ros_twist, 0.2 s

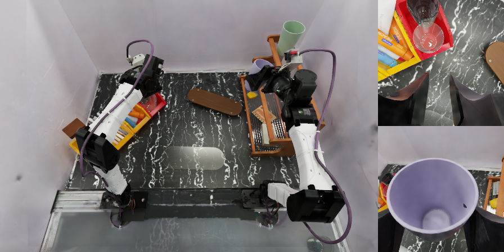R 372 -238 369, 92 39 -9, 35 -89 -31, 72. L 416 183 251, 69 24 -68, 45 -88 14, 26. Camera -176 2 947, 50 2 -86, 0 -100 -2

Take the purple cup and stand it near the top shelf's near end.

right_twist: {linear: {x: -0.053, y: -0.146, z: 0.061}, angular: {x: -0.27, y: -0.20, z: -0.46}}
right_gripper: {position: 0.031}
left_twist: {linear: {x: -0.023, y: 0.108, z: -0.092}, angular: {x: 0.16, y: 0.01, z: 0.58}}
left_gripper: {position: 0.026}
